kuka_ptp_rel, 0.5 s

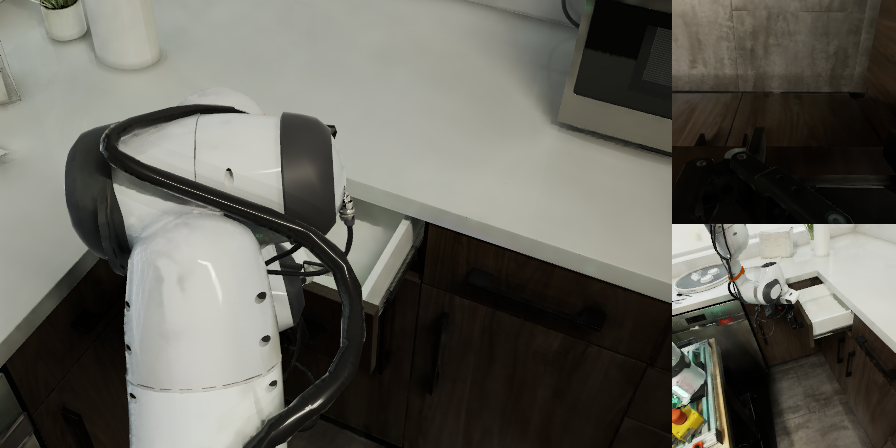R joints 22 36 -5 -129 -17 175 46, 520 180 -149, 16 -2 -99, 18 98 1, 84. Camera -196 -143 914, 67 19 -72, 28 -96 0

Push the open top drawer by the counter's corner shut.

PTP_REL {A1 -1.08, A2 5.84, A3 -1.62, A4 10.67, A5 0.18, A6 -0.91, A7 -1.80}
